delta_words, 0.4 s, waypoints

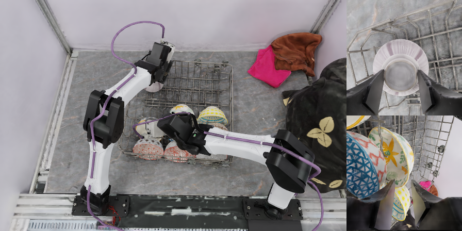R 20 837 445, -21 62 76, 2 -77 64, 28. L -96 873 679, -1 71 71, 90 31 -29, 52. Camera 978, -2 88 48, 100 2 0

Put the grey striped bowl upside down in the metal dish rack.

R left 8 down 13 away 32 cw 3 tipright 2 close 5 L left 3 down 16 away 4 tipaway 1 open 22
